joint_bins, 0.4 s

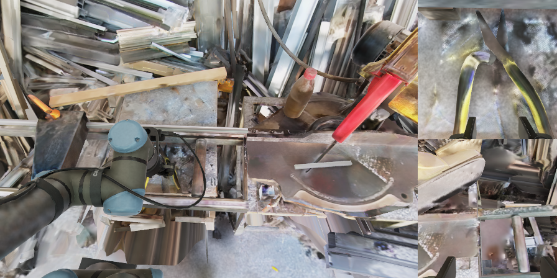R joints -130 -83 -93 -73 109 -37, 373 -687 422, 48 1 -88, 0 -100 -1, 88. L joints -83 -85 -146 -34 91 2, 347 220 37, 11 1 -99, 9 -100 0, 48. Camera 91 3 763, 49 8 -87, 11 -99 -2

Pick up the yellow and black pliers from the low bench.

128 128 128 128 128 128 255 136 130 122 142 125 149 137
